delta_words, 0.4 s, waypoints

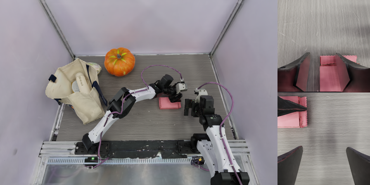R 315 862 374, 0 72 69, 100 0 0, 87. L 262 918 493, 89 45 0, -1 1 -100, 52. Camera 962, -2 87 50, 100 2 0

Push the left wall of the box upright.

R tipaway 0 open 1 L left 3 up 18 tipnear 1 tipleft 2
